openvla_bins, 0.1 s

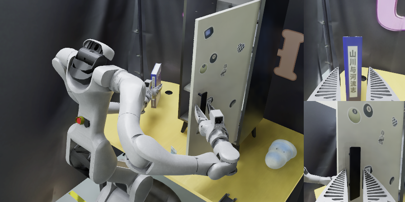R 220 26 1523, -16 -56 81, 99 -9 13, 45. L 21 -111 2341, 28 -41 87, 96 16 -23, 80. Camera 1404, 0 -83 -56

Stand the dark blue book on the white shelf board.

128 128 128 128 128 128 98 129 126 131 128 128 128 174
